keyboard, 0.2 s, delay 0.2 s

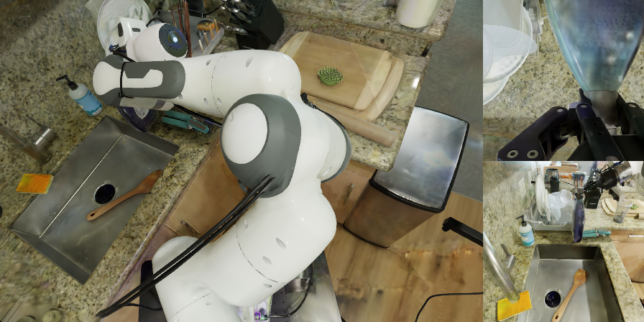R -474 539 622, -80 47 36, -41 -1 -91, 26. Camera 983, -13 87 47, 99 15 0

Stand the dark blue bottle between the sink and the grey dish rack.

> f15 x25
